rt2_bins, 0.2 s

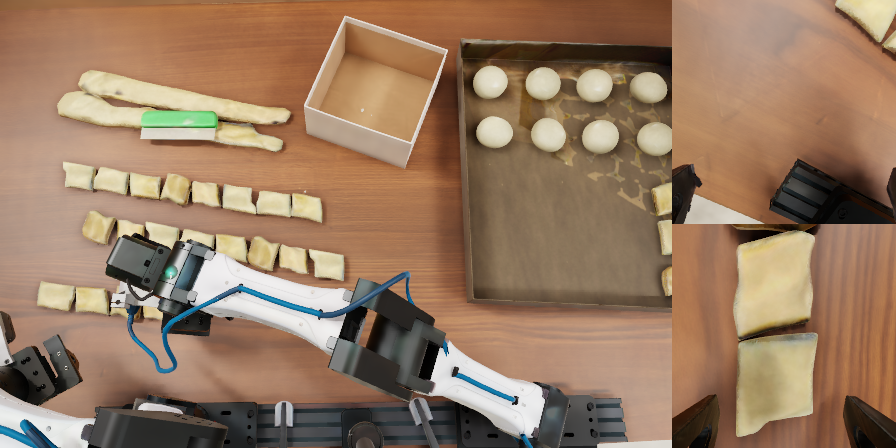R 184 255 37, 1 23 -97, 100 -7 -1, 64. L 67 433 128, 17 8 -98, 50 -87 1, 94. Camera 38 27 919, 29 0 -96, -2 -100 -1

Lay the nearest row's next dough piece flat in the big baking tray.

0 128 129 127 128 128 128 80 128 128 128 128 128 128 0
